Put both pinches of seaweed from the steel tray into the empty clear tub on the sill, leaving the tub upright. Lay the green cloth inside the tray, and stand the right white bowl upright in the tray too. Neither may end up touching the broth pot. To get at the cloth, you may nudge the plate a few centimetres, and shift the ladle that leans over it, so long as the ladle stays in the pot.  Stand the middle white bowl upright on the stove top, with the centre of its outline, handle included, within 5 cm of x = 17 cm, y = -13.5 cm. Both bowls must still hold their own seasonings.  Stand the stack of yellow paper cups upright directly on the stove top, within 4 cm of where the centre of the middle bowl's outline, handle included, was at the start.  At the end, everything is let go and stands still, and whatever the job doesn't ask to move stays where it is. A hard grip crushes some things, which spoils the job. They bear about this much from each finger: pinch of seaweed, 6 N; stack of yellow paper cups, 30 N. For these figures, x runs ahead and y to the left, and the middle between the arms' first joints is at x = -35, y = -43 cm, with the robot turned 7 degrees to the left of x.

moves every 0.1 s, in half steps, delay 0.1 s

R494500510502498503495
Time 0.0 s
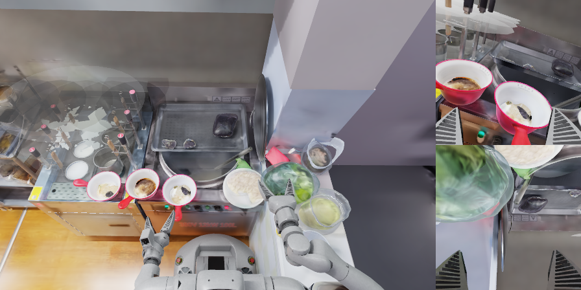C555 R564752378496539592400502495119e632753262 L439806360498538592595471514119e457762197

R487498521503496510495
R487496526502496512500
R488494528504496511500
R488494528504496511500e500498493
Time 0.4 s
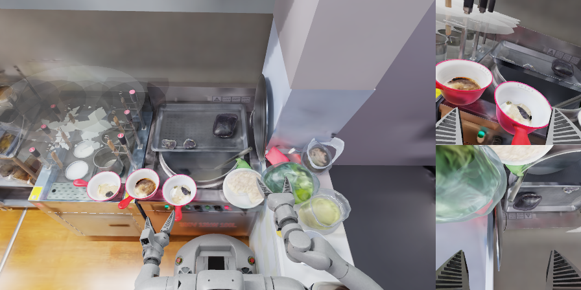C555 R562753382491537593400496492114e631755262 L439806360498538592595471514119e457762197

R487494526504498511500e500496493
R493502516501500506500
R491502517502498508500
R486500524502496511500
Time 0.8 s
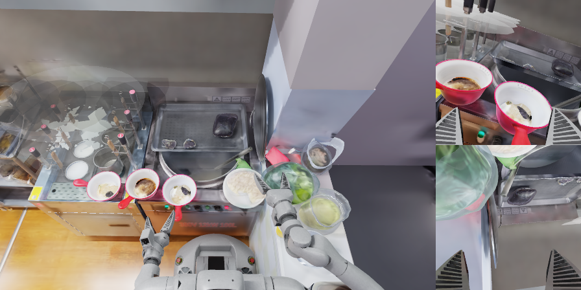C555 R559752386488534593401491490114e631755261 L439806360498538592595471514119e457762197

R487498526502496512500
R487494526504496511500
R487494526504496511500
R488494528504496511491
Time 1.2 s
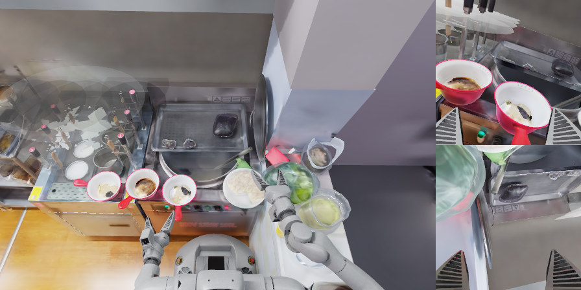C555 R556752391482531593402483487114e631756261 L439806360498538592595471514119e457762197

R486494529504496511491
R486492529504496511500
R488492528504496511500
R488492528506496510500
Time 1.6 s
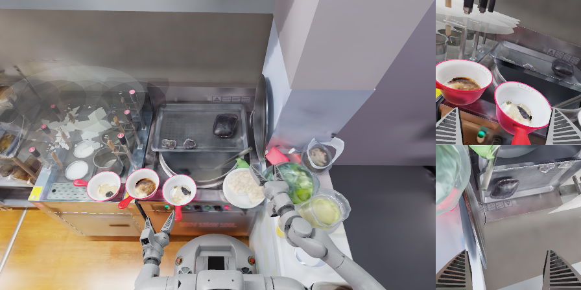C555 R553752396476527593404476483105e630757262 L439806360498538592595471514119e457762197

R488492528505496509500
R488494528503496510500
R486494529504496511500
R486492529504496511500
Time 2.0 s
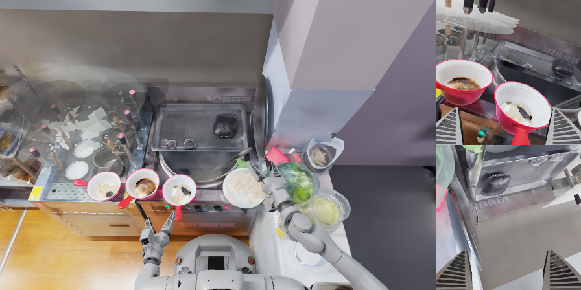C555 R550751402472523593407469479105e631757264 L439806360498538592595471514119e457762197

R488490528504498511500e497510518
R488492528506498510492e497514518
R487480530508496509492
R488486528506496510500
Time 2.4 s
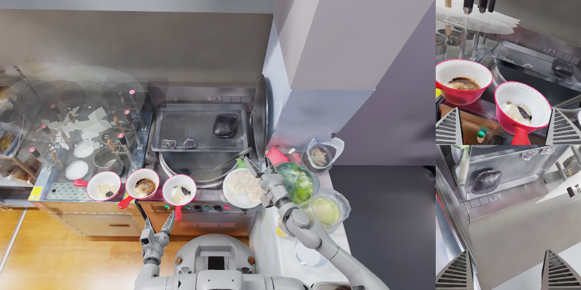C555 R547751407468519593410463476099e630758266 L439806360498538592595471514119e457762197

R488490528504496511500
R488490528504496511500
R488492528503496510495e497512523
R486494529503496510495e494518526
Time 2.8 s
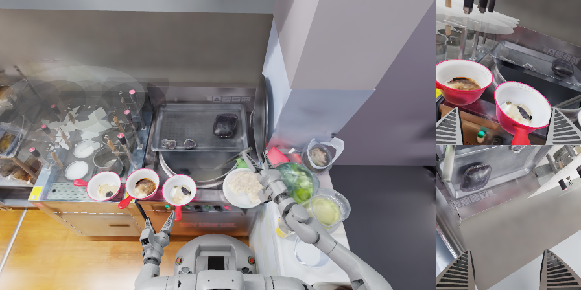C555 R544751412463515592414456473095e631757270 L439806360498538592595471514119e457762197

R488478532506496510500
R490478531506496510500
R489486529503496510500
R491492528501496509488e493518527
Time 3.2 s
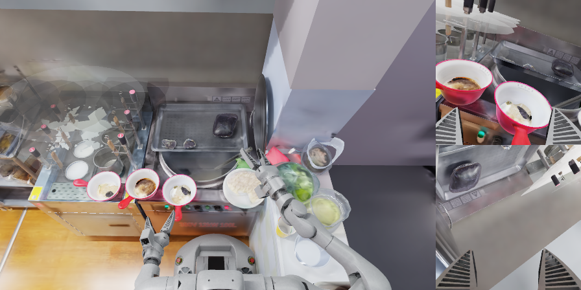C555 R541751417459511591419451469091e630758275 L439806360498538592595471514119e457762197

R491492528500494507488e488532528
R489480529502494508495
R490488531500494507500
R490488531498494508500e484532532
